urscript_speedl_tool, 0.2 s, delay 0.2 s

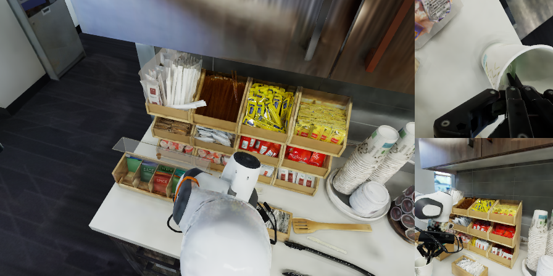R 28 849 304, -21 96 -18, -76 -27 -59, 1. Camera 947, 1 77 64, 100 -1 0

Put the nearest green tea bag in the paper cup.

speedl(in_tool([-0.002, 0.001, 0.000, 0.00, 0.00, 0.00]), a=5)
rq_move(255)
